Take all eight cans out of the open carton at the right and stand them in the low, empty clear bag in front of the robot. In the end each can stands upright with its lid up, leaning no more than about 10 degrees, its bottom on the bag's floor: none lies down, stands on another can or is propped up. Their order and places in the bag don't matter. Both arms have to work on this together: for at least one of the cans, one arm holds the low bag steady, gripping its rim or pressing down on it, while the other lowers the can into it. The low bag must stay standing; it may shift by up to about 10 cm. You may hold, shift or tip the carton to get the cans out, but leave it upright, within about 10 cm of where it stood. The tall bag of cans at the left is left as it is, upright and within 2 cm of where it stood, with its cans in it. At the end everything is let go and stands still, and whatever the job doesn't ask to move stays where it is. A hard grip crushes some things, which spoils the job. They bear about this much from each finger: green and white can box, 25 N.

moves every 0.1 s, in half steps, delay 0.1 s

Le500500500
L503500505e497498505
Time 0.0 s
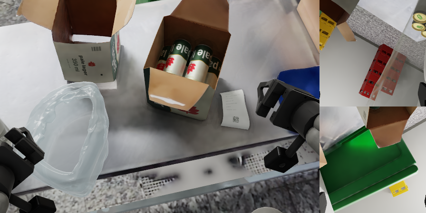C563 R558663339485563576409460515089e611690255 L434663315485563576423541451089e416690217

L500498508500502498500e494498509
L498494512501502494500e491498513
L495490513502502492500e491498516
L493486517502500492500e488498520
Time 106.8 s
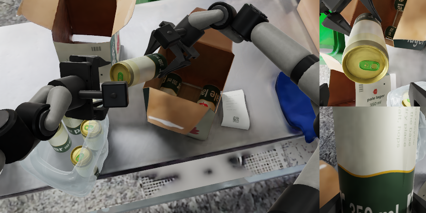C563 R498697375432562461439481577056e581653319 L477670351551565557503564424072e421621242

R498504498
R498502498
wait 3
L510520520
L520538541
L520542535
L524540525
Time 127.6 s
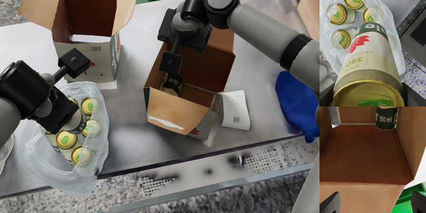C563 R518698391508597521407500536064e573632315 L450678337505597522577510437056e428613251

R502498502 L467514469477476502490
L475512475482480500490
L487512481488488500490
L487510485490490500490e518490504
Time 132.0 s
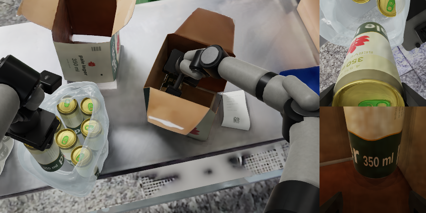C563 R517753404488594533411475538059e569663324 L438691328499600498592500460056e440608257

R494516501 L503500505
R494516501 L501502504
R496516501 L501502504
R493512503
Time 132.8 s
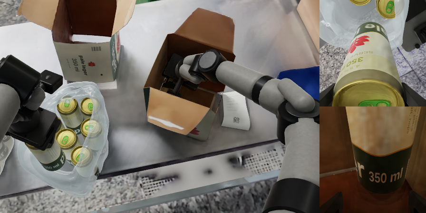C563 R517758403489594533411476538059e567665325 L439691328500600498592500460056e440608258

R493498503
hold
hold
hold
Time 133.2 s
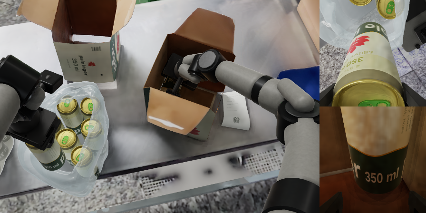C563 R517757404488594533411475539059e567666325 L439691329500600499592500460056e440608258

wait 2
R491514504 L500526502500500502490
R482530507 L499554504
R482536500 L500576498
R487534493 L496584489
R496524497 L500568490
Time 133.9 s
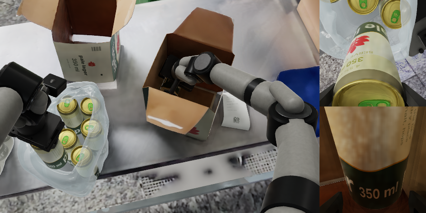C563 R515762405489593534412475539059e563669326 L438701331499600500592501460056e438610262

R498522498 L500564492
R497520495 L501570494e473532525
R497522493 L500576492e470536529
R499524494 L503582486
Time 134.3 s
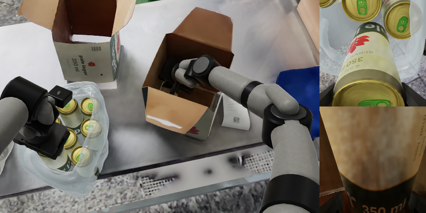C563 R515765406488593534412474539059e562672326 L438711331497600501591503459056e436614267

R499528494 L498578489
R497524493 L500562492
R495514493498498502483 L500562492
R495508495498498502483 L499564494e479540524
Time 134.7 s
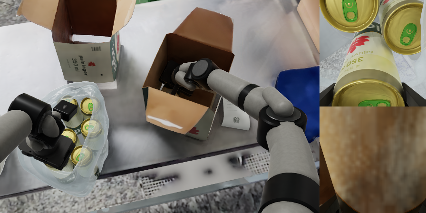C563 R515769406489593534412475540058e560674326 L439727330499600500591501459056e432621273

R497504495498498500486 L498562491e477540522
R497502495500498500486 L502556490
R499474494500498500486 L495536493
R503444495 L495524497
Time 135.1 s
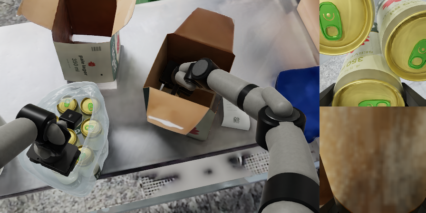C563 R514769405488593534412474539056e560674326 L440738330500600499592499460056e429628277

R504440501 L495516495
R516428513503502496490 L495510495500502502514
R516426503 L493506495500502502507
R510416500499500496490 L495504495
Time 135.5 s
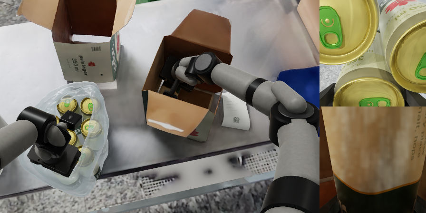C563 R514759404487594533411475538056e565668325 L440740330500600499592500460060e428629278

R509440504 L497504493
R511440504498500491490 L497504493
R511432496495498487490 L495502493
R507414497495496485490 L495502493
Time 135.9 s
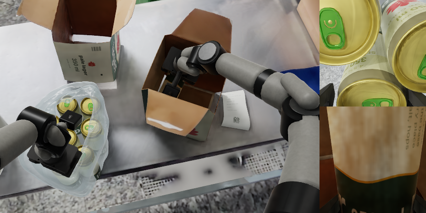C563 R517750404492594532410479539056e568661324 L440740330500600500592500460062e429629278

R503436505498496489490 L497502493
R508422502495496485490 L499470496
R513400495490496478490 L500438498
R509364504495498483490 L502404502
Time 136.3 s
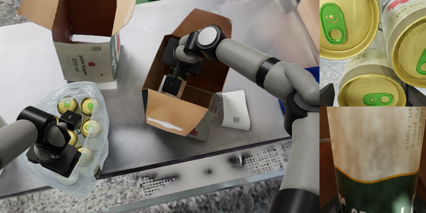C563 R520736402503597525407494536056e567652324 L439737330498600499591501459062e429627277

R503356507500498492490 L503388505
R504366499 L516386511509508498500
R515372497 L525392515517518497500e503460435
R491394476496506507490 L533414517521524496500e496472438
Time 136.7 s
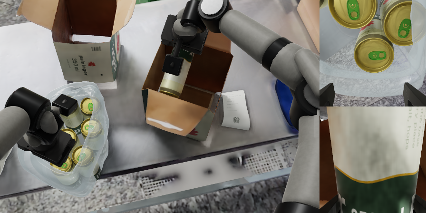C563 R520712401509597523406501535056e567641321 L440717331498600503589503455062e431618267

R465414452489512516490 L533430519524526495500
R449456441484512519490 L532452515519526496500
R448480443484512519490 L532460515519524496500
R463494452485512515490 L528468514515518495500
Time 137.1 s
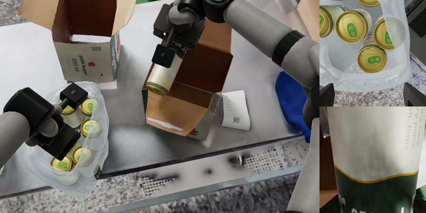C563 R514700394501599516409495540056e569635318 L445706334501599515581508442062e431614258

R467494453484514517490 L528468514517520495504
R460496447482514521490 L531464518519524496500
R465494458487510516490 L526470511515518497500
R475494473484512517490 L524468513517520495500
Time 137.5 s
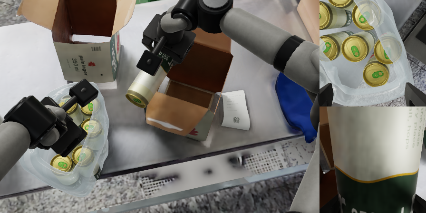C563 R504700383489599503414489551056e572634316 L451699337507596528571515431065e431613251

R478492475481516525490 L532464515521526496500
R482492480478518528490 L535458517523528496500
R483490482478518528490 L535458517521530496500
R482488486478518528490 L534460515522530494505
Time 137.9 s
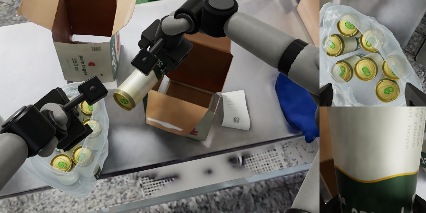C563 R500700378474596491423484561056e574636316 L457693341515591540557525422065e430613246

R482486488478518530490 L534460515524528495505
R484488489476518530490 L534460515523528496500
R484490487476518528490 L536460515521530496500
R491490492488512518490 L536460515521530496500
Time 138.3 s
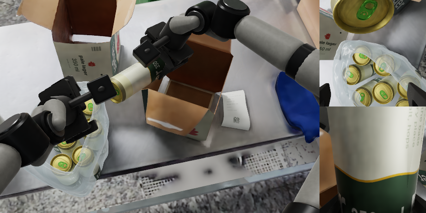C563 R497700375455587480434482573056e578639316 L464685345527582550541537417069e429614241

R495488497496504507490 L534460515523530496500
R496486501 L534460515521526496500
R494486499 L528468512517522497500
R496486499 L522474511513518496500
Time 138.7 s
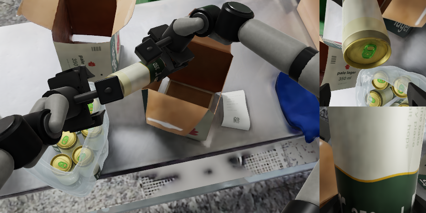C563 R497700374450584479438482576056e579641316 L471677348539573556525550417069e428615239

R496486499 L509486506507510497500
R496488501 L505488507506508499506
R496490501 L509486506506508499506
R498496500 L511484506506508499500
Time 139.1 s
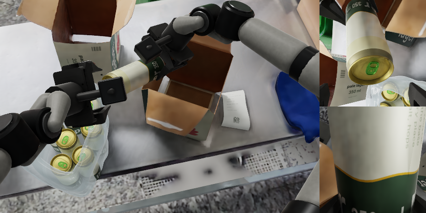C563 R496699374449584479438482577056e579640316 L474674349545569557519555418073e427615240

L511484506506508499500
L509486508506508499500
L507488507506508499500
L507488505506506499500
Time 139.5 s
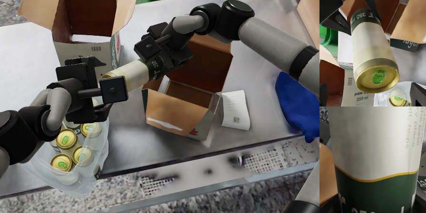C563 R496698374449583479438481577056e579640316 L475671350548566557515558420074e427615240

L507490505
L504492503
L502496502
L500496502
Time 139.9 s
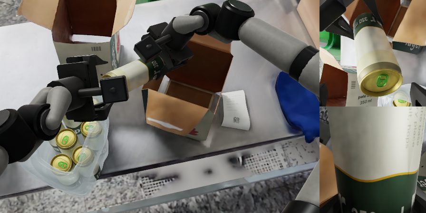C563 R496698374449583479438481577056e579640316 L476670351549565557513560421074e427615241

hold
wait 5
L497518504506504491500
L492536509514506482500
L486554509515504478500
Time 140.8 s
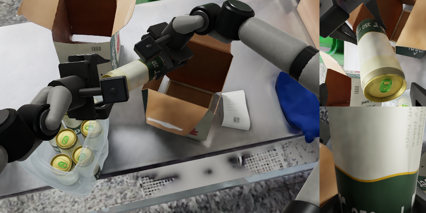C563 R496698374449583479438481577056e579640316 L477671352554561559513563423074e426616242

L482560509513504478500
L504552519509504484496
L518552530504500489500
L532538525501502496495
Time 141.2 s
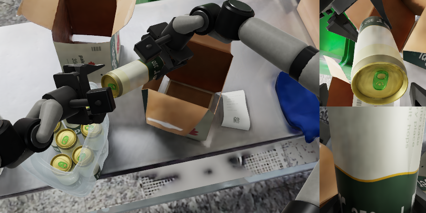C563 R496698374449583479438481576056e579640316 L475680356562547563521568429072e422621249

L529524518
L514506513502502500493
L505502507502500500495
L500504500500500500479
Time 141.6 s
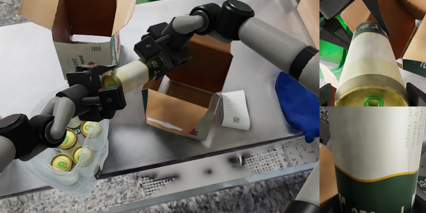C563 R496698374449583479438481576056e579640316 L479684359564546562520567429064e422622256

L502502500500500500482
L500500500500500500490
L500500500500500500490
R500502500502500500523 L500500500500500500490
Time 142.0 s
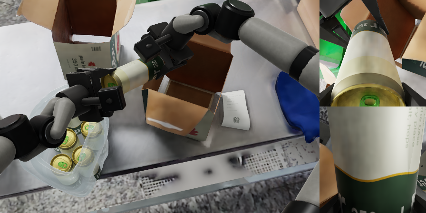C563 R496698375449583479439481577056e579640316 L479684359564546562521567429056e422623257

R500502500502500500523
R502500500500498500518
R505502503
R504504503 L500494500
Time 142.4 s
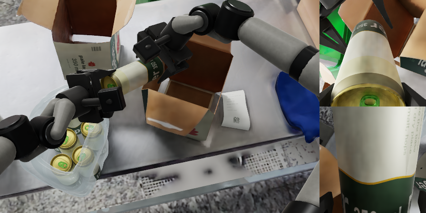C563 R496698374449583479438481576077e579640316 L479685359563547562521567428056e422623257

L502496500
L502496500
R515476505 L502496500
R530452512 L500496500
R543434521
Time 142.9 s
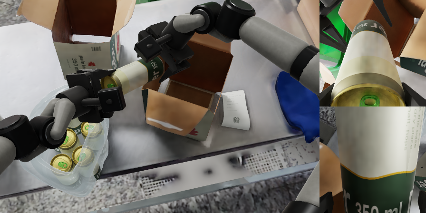C563 R497696375449583479438481576077e579640315 L479685359563547562521567428056e422623257

R527452516
R491490496503486495494 L475494491489500512490
R463514482504472489494 L451490482479500522490
R442520476507464487489 L433486480474498527490
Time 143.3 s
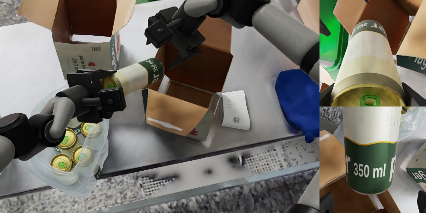C563 R501689377451585478434481573073e579637315 L478685357562553558515564425056e423621255

R443520478509462487493 L424486483474494527490
R451522482509464487489 L431490478472496527490
R451522482507464487493 L435488477475498525490
R449522480507464487489 L433490478475498525490
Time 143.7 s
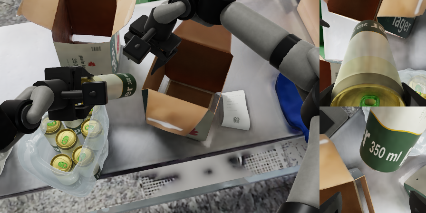C563 R490693373466590473417484553059e569640320 L465683353549574546504551414056e425617248

R447522481507464487493 L431490480474498527490
R447522481507464485489e424502515 L433492478474498529490
R447522479507464487493e418500510 L434492481474498529490
R449524478509464485489 L439496480472500527490e503496507
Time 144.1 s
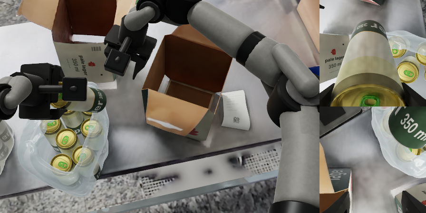C563 R481697370480593470406489531044e557643324 L451681348533589532496535406056e427615245

R447528477509464485493 L437498479472500527490e502498511
R456548477507470487490 L441504480475498525490
R462560476504476491494e435514497 L443508478477498524490
R475562481502482492500e444508495 L459504482482500519490
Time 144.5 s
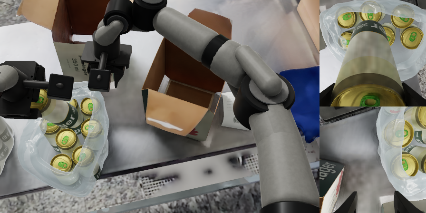C563 R472704366495596473400497509031e544645326 L440680344516597515491517402056e428614247

R487562483501490494500 L458504484482498517490
R487562483 L453506480480498518490
R499574485 L453506480480498520490
R504556489 L470504486485498513490
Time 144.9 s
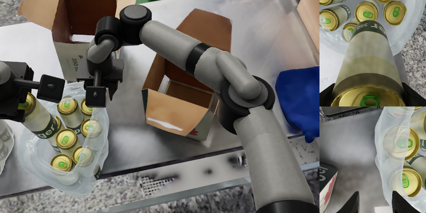C563 R469713363499597474400499502029e538647325 L433680342506600505490506401056e429613249

R500542492e488506498 L487502493493498505490
R497540493e485502495 L495502497
R499540494 L495504497
R497532493 L495504495
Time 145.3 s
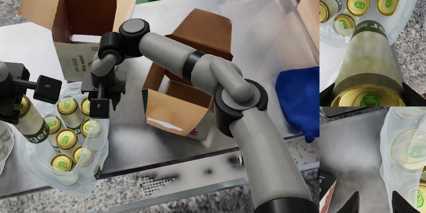C563 R469725362500597474400500503029e536651325 L429681340501600500489500401056e430613250

R501526496 L495502495
R503524496 L495502495
R502520498 L495502497
R500522498 L496502497
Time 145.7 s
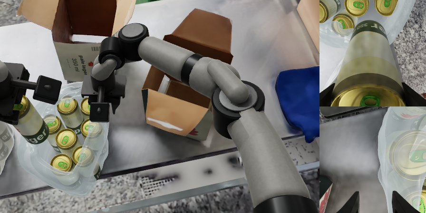C563 R469728361499596474400500503029e535652325 L429681340500600500490500401056e430613250

R502522498
R500522498
R500520498
R502514498500498500471e489500496
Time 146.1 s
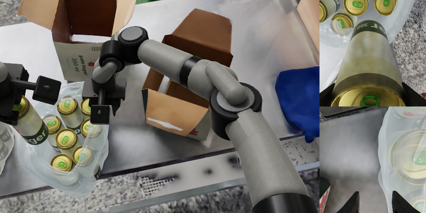C563 R469731361499597474400500503029e535654326 L429681340500600499490499401056e430613250

R500508498500498500471e491496496
R502502498500500498485
R504500499500500498494
R504500499500500498494
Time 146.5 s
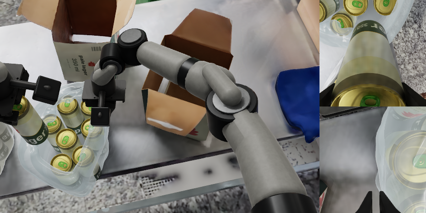C563 R468733361499597474400499502006e533654325 L429681340500600499490499401056e430613250

R502500498500500498494
hold
hold
L494522501499484504490
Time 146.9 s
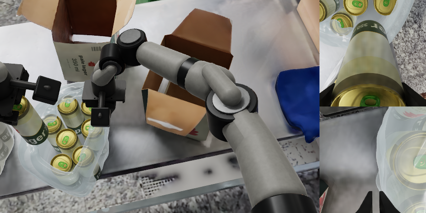C563 R469733361499597474400500502006e533654325 L429681340500600499490499401056e430613251

L487540502499468506490
L491562502501470504490
L501570504502480502490
L505548503500490500490
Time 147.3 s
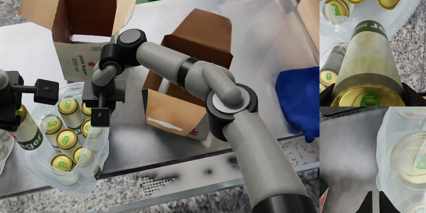C563 R469733361499597474400500502006e533654325 L425689339496600498508499400056e430613252

L505548503
L505558507
L504562503
L505570497
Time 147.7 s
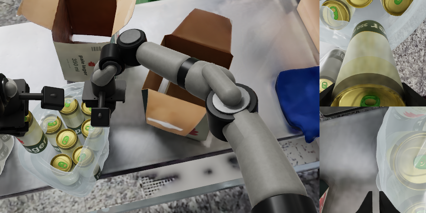C563 R469733361499597474400500502006e533654325 L426697340495600499510500401056e430615256

L504570503
L505574505
L502552500
L500554500
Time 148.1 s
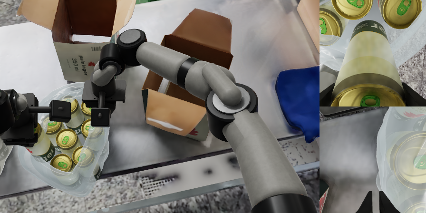C563 R469733361500597474400500502006e533654325 L427713339497600497511498401056e428619262

L501560506
L501574504
L500578500
L498580500
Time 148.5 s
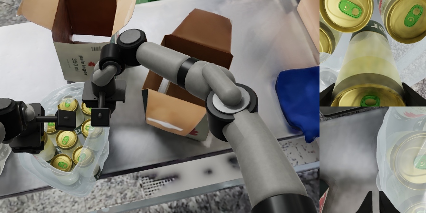C563 R469733361500597474400500502006e533654325 L427725339497600497510498401056e426623267

L497554504e485530522
L499544504e487528516
L505544507
Re491494496 L502542502
